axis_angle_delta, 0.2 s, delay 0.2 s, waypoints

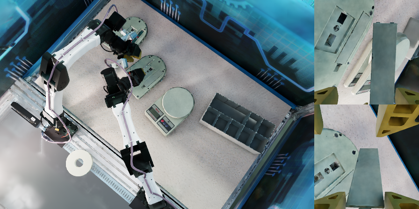R 403 115 161, 87 1 -50, 43 -53 73, 28. L 443 171 160, 15 -72 -68, 41 -58 70, 46. Camera 138 -195 1281, 17 13 -98, 62 -79 0

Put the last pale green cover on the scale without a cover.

right rotation: 0.38 0.62 -0.68 0.7; gripper: 2.3
left position: -0.6 -0.7 2.3; rotation: -0.85 -0.53 -0.03 2.7; gripper: 4.6
